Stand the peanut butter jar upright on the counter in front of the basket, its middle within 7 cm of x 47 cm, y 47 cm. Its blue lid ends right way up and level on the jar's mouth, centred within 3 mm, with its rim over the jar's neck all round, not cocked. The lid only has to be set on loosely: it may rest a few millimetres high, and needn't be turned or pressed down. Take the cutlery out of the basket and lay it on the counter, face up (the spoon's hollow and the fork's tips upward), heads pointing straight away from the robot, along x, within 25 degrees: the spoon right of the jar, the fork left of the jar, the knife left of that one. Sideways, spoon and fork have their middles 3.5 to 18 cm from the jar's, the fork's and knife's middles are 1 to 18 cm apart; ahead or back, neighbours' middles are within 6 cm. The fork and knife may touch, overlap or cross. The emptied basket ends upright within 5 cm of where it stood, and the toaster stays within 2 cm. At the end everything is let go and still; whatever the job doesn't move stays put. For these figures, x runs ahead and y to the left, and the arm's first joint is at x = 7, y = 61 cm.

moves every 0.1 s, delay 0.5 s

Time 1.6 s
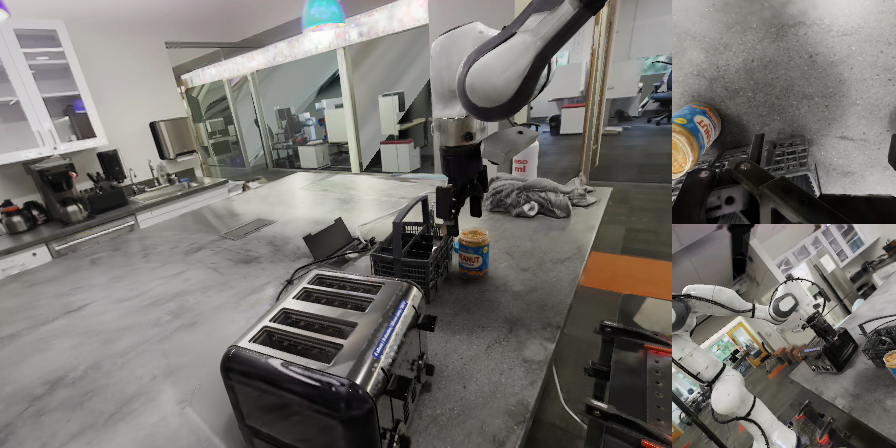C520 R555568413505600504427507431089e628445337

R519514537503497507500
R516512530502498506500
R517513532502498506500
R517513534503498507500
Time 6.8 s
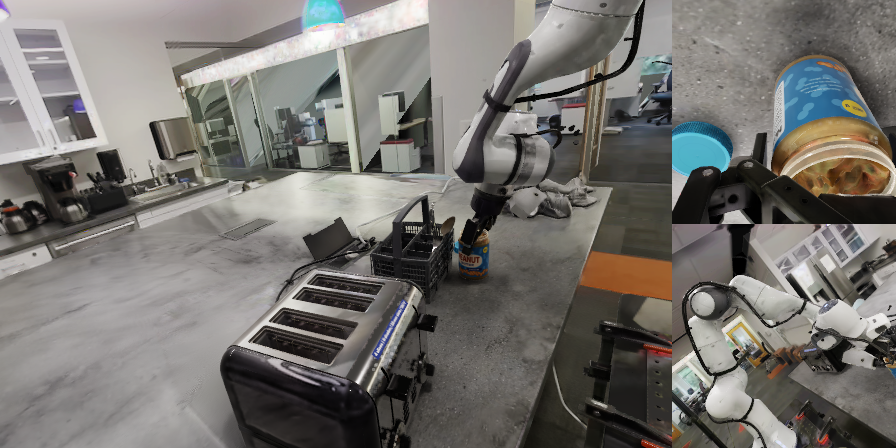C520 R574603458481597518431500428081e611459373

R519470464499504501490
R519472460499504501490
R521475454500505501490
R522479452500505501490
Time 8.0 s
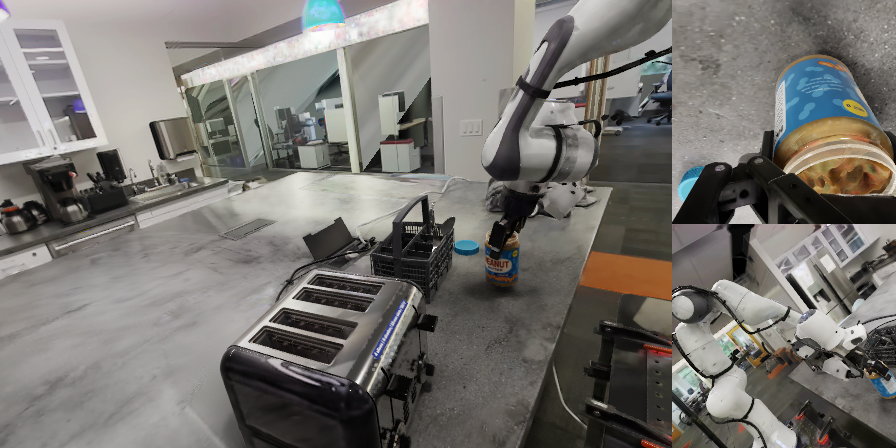C520 R586599440484597517427500432075e618451360

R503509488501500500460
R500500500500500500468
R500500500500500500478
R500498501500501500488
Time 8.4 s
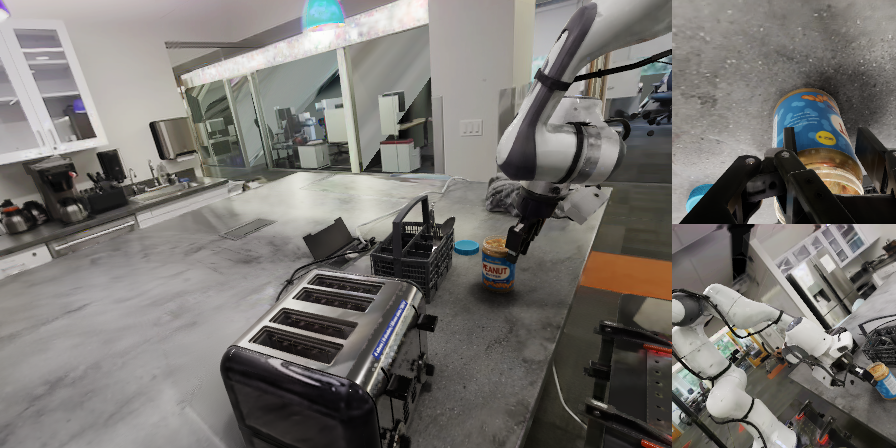C520 R590598432484597519424500435046e621449355

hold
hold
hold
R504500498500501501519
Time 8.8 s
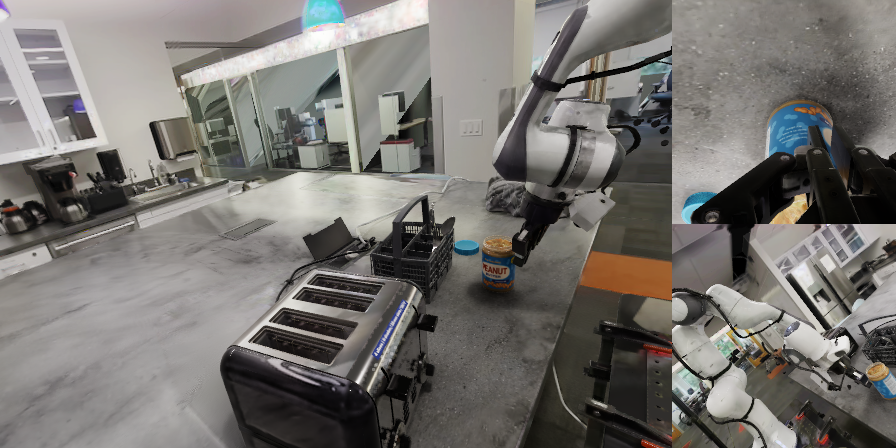C520 R590600430483597519424500435008e620449355

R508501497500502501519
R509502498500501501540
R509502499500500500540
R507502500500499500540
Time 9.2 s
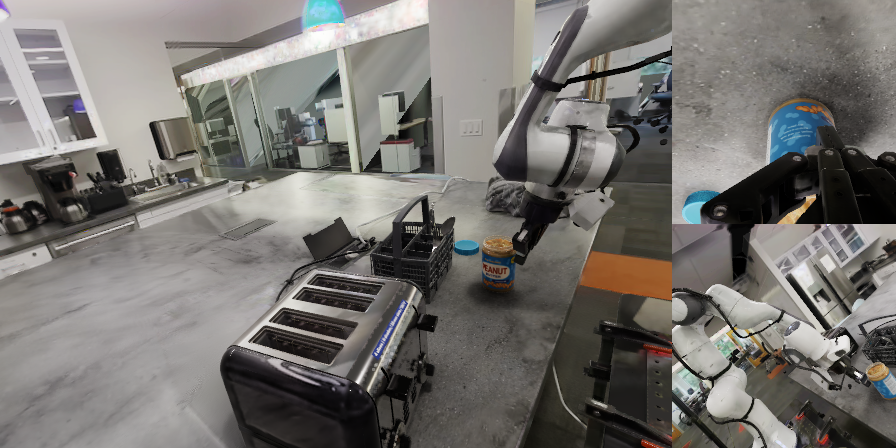C520 R590599430483597519424500434000e620449355

R506502500500499500540
R500503505500499500540
R495504511500499500539
R489505518500499500530
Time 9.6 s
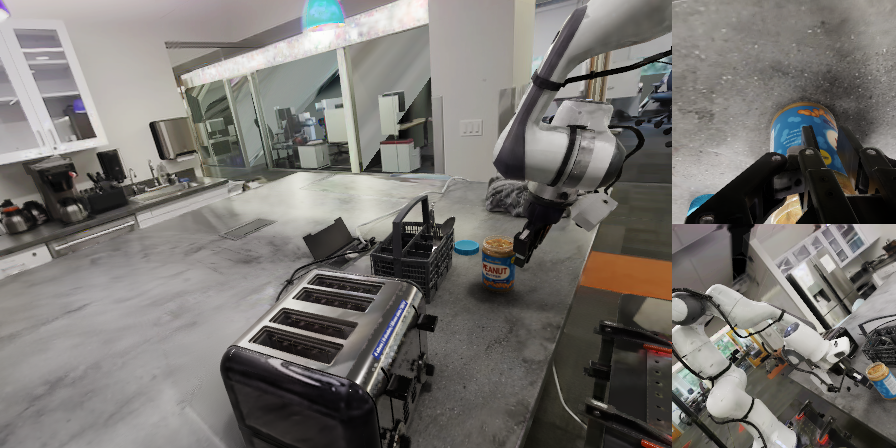C520 R592600430483597519423499436027e620449355

R485506521500499500521
R487507518500500500512
R488508515
R489508513
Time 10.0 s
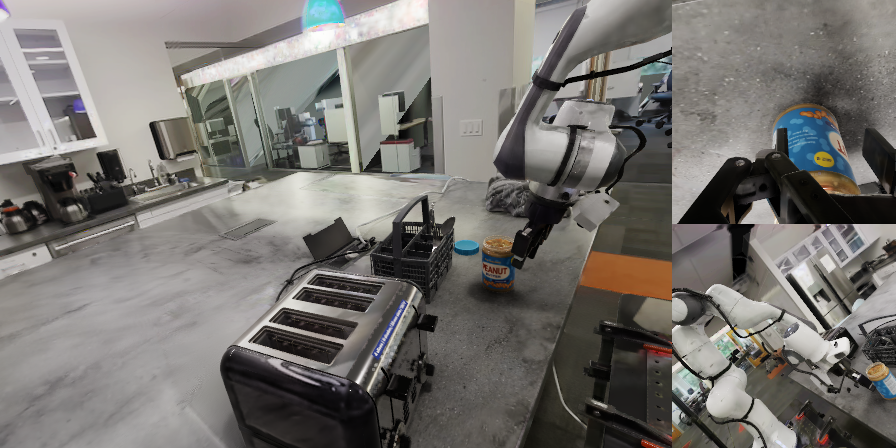C520 R592600430483597519423499436063e620449355

R488506512
R489505510
R490505509
R491505508
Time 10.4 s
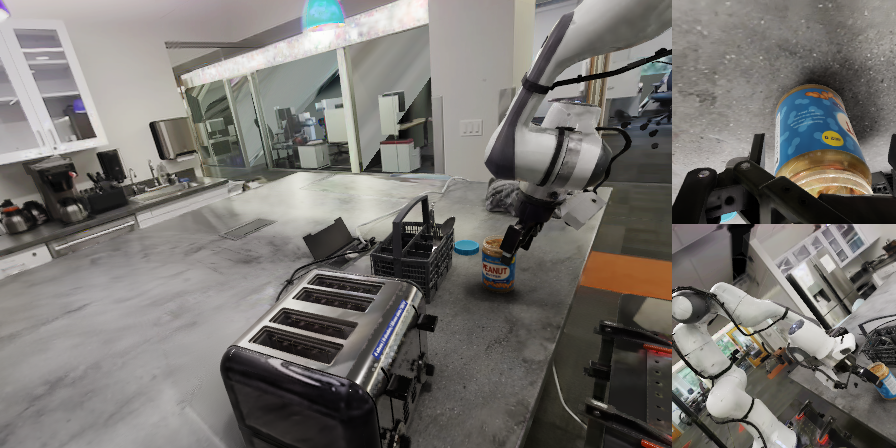C520 R589600435482596520424500435089e618451358

R492505509
R493504508
R495504506
R497503503
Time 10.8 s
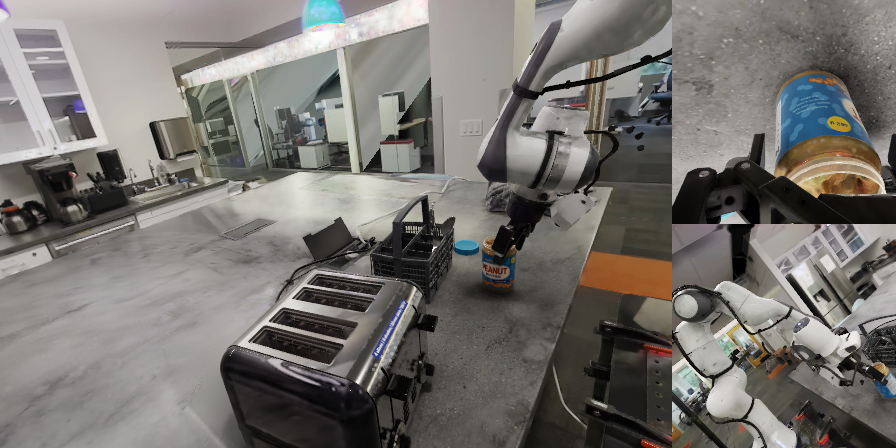C520 R586602438482596521424500436089e616452361

R498503501
R498502501
R498502500
R498502500
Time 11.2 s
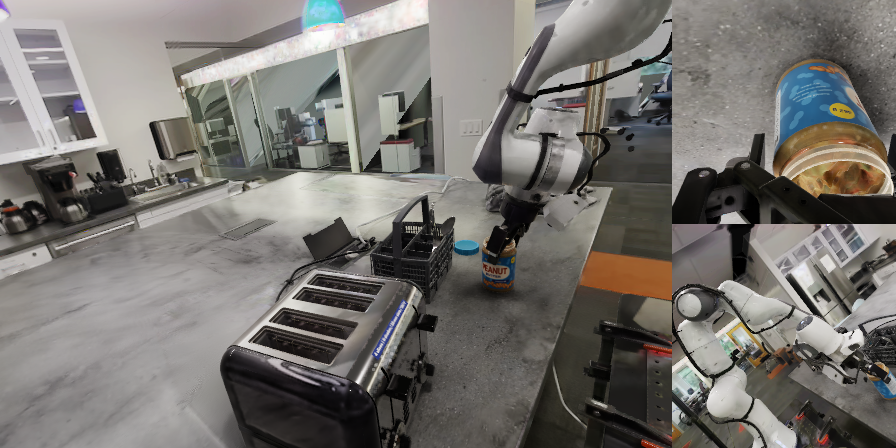C520 R584602440482596521424500436089e615453363

hold
hold
hold
hold
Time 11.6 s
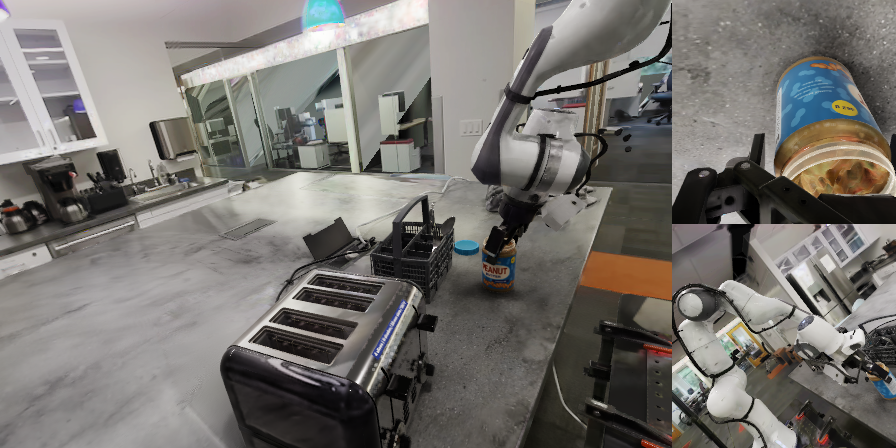C520 R584603441483596521423500436089e614453363

hold
hold
hold
R500499500500500500460
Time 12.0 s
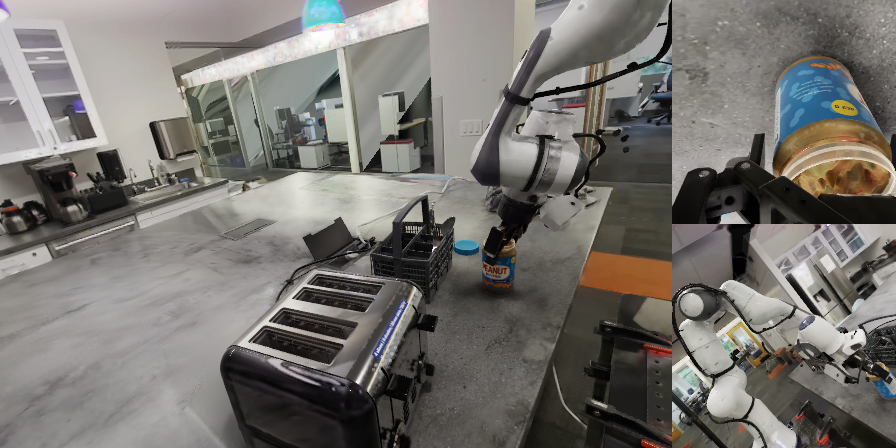C520 R584603441483596520423500436089e614454364

R500499500500500500460
R500499500500500500460
R500500500500500500460
R500500500500500500460
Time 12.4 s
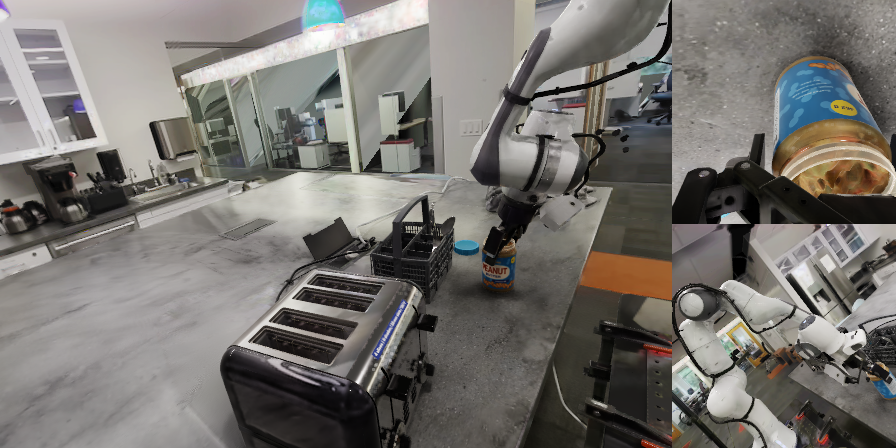C520 R583603441482596520423499436089e614454364

R500500500500500500460
R501493498
R502486497
R507485488
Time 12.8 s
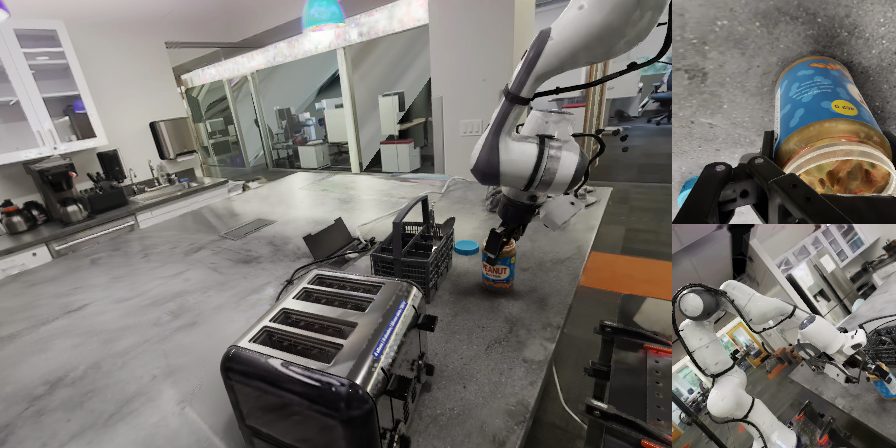C520 R584603441483596520423499436076e614454364

R512484479
R515484472
R516485470
R514485474
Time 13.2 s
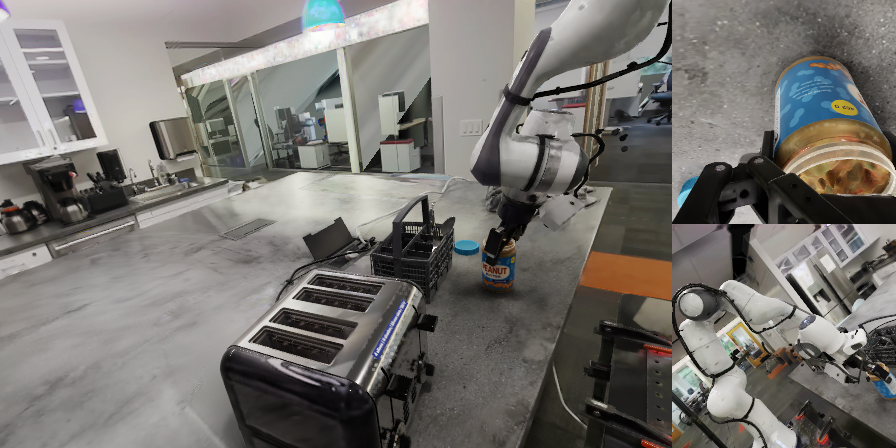C520 R583603441483597519423499436076e614454363

R512487478503499501490
R510489484504498501490
R509491488504498501490
R509492491505498501490
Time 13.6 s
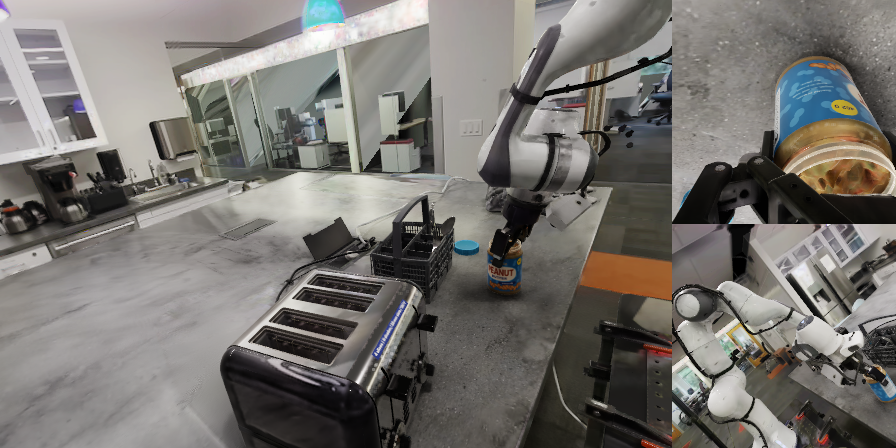C520 R586603437484597517423499436076e615452361

R510492493504499500490
R509495496504499500490
R509498497504499499490
R509501497504499499490
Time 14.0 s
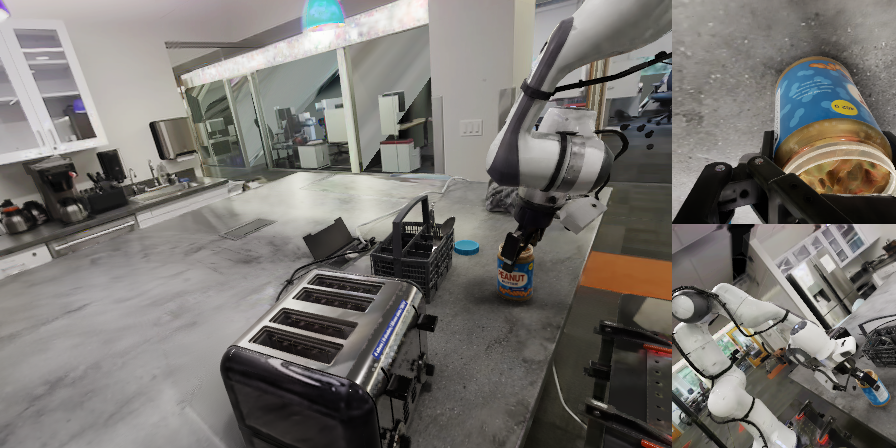C520 R589603430483597516423497437076e617451358

R508501498503498499490
R508501499502498499490
R507501500
R507501500
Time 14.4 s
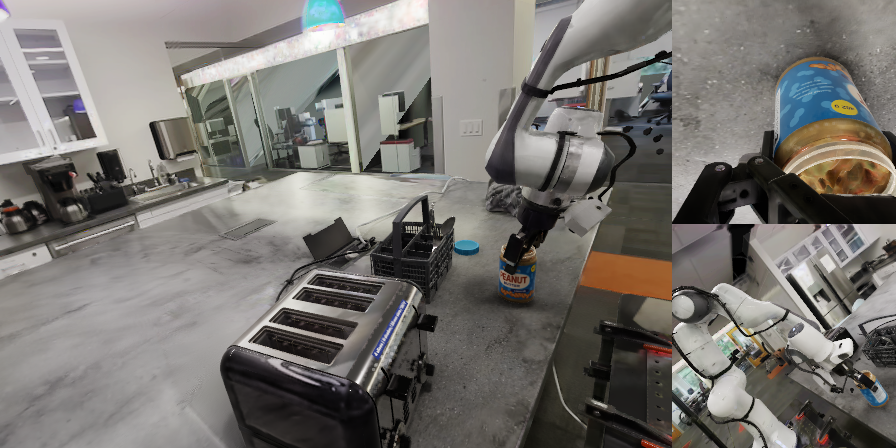C520 R589603429482597517423497437076e617451358

R507501500
R507501500
R507501501
R507501501
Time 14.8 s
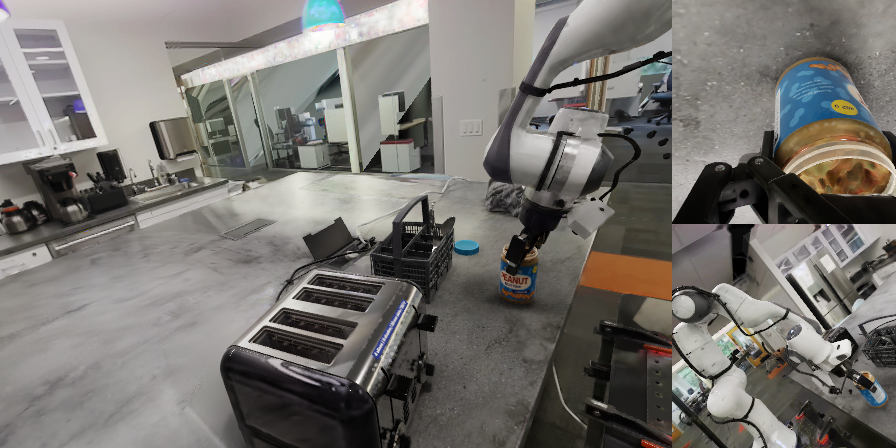C520 R589603428482597518423497436076e617451357

R506501501
R505501500
R503500500
R502500499
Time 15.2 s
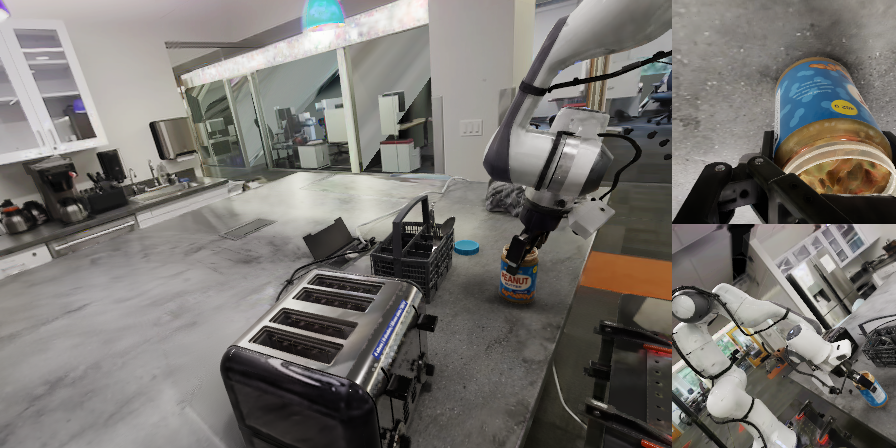C520 R589603428481597518423497436076e617451358

hold
hold
hold
hold
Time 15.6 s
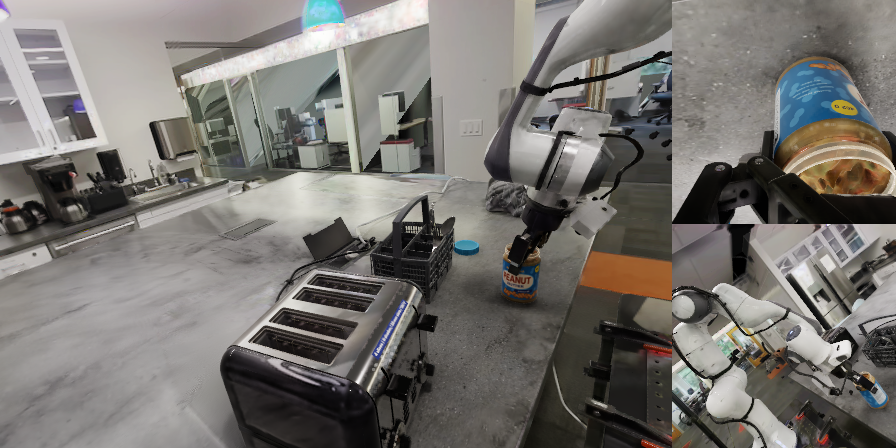C520 R591603429482597519424498435076e617451358

hold
R497500499500500500514
R495499499500500500513
R495499499500500500513
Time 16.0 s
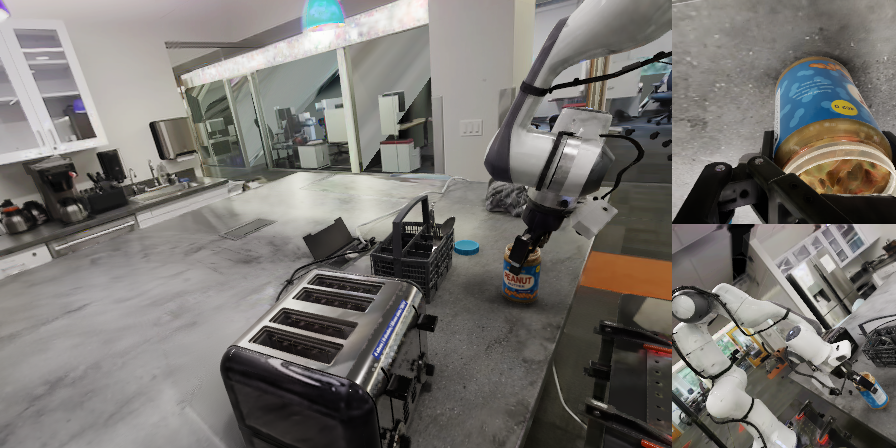C520 R591603429482597519424499435076e617451358

R495498499500501500506
R499475495
R503452490
R494432490505503500494e551478419
R484416488509505501494e549479399
